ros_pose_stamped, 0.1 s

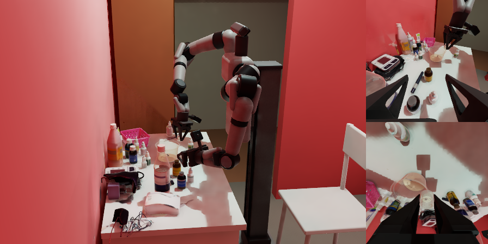R 276 19 121, 13 7 -99, -53 85 -1, 29. L 265 260 143, 49 -84 -23, -86 -51 0, 84. Camera 425 1803 857, -9 -94 -34, -100 9 0
right_pose: {position: {x: 0.2758, y: 0.0195, z: 0.1210}, orientation: {x: -0.274, y: 0.959, z: 0.016, w: 0.070}}
right_gripper: {position: 0.0291}
left_pose: {position: {x: 0.2655, y: 0.2596, z: 0.1431}, orientation: {x: 0.683, y: -0.389, z: 0.536, w: 0.308}}
left_gripper: {position: 0.0836}

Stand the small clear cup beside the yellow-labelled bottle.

right_pose: {position: {x: 0.2791, y: 0.0605, z: 0.1199}, orientation: {x: -0.307, y: 0.949, z: 0.023, w: 0.069}}
right_gripper: {position: 0.0192}
left_gripper: {position: 0.0845}
